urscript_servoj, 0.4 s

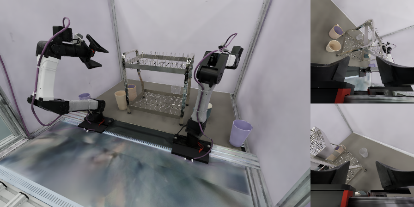R joints -22 96 86 -19 -71 -8, 434 -309 305, 62 77 -15, 70 -63 -34, 92. L joints -3 26 88 -76 12 -53, 68 241 405, 94 -25 -25, 6 -59 80, 92. Camera -578 -304 584, 81 29 -51, 34 -94 0
servoj([-0.3832, 1.6720, 1.5092, -0.3340, -1.2375, -0.1399]) # right
rq_move(0) # right
servoj([-0.0491, 0.4561, 1.5362, -1.3243, 0.2026, -0.9304]) # left
rq_move(1) # left

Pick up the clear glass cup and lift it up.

servoj([-0.3187, 1.8347, 1.5108, -0.1769, -1.3087, -0.2777]) # right
